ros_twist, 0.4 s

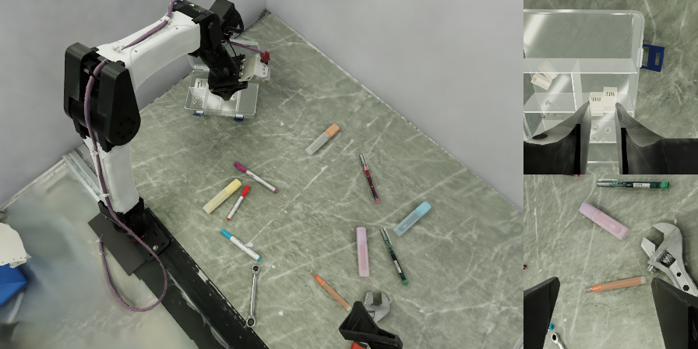R 239 -220 142, 86 17 -48, -12 -86 -50, 89. L 410 393 77, 23 -26 -94, -76 -65 0, 22. Camera 162 4 748, 21 22 -95, 72 -69 0

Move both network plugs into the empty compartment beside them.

right_twist: {linear: {x: 0.000, y: 0.000, z: 0.000}, angular: {x: 0.00, y: 0.00, z: 0.00}}
right_gripper: {position: 0.089}
left_twist: {linear: {x: -0.005, y: -0.001, z: -0.061}, angular: {x: 0.01, y: 0.00, z: -0.02}}
left_gripper: {position: 0.010}
